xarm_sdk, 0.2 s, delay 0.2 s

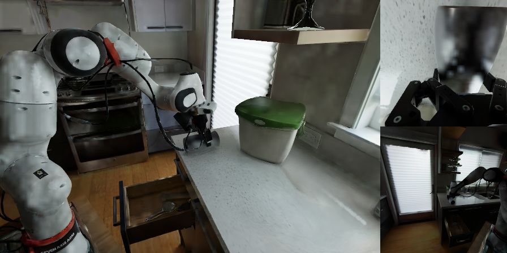R 650 -6 43, 21 -10 -97, 37 93 -2, 76. Camera 24 -575 550, 61 66 -45, 73 -68 -1
arm.set_servo_cartesian([649.8, -5.7, 43.3, -179.0, 13.8, 158.3])
arm.set_gripper_position(738)

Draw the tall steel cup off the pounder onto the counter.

arm.set_servo_cartesian([652.5, -1.8, 37.2, -180.0, 14.1, 158.4])
arm.set_gripper_position(347)
